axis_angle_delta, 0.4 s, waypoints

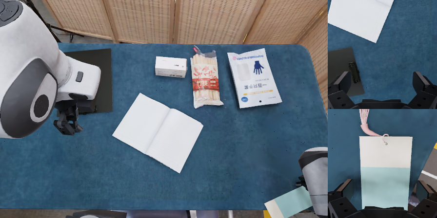R 221 -482 14, 1 -1 -100, -88 -48 -1, 85. L 333 251 309, -1 0 -100, -100 -3 1, 85. Camera 152 21 841, 38 4 -93, 12 -99 1

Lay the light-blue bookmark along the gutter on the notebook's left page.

right position: 0.2 -0.1 -0.3; rotation: -0.13 0.81 0.57 1.0
